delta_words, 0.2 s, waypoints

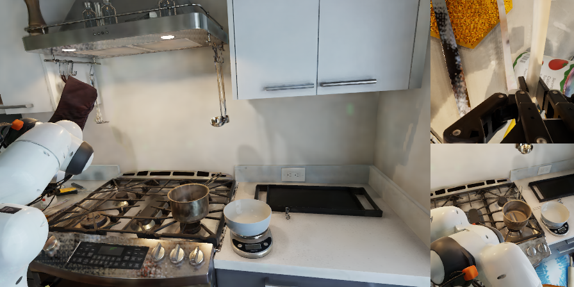R -876 481 1104, -53 79 32, -66 -62 43, 16. Camera 587, -2 25 97, 100 8 0

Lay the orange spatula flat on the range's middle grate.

R right 8 up 4 near 8 tipright 1 close 16
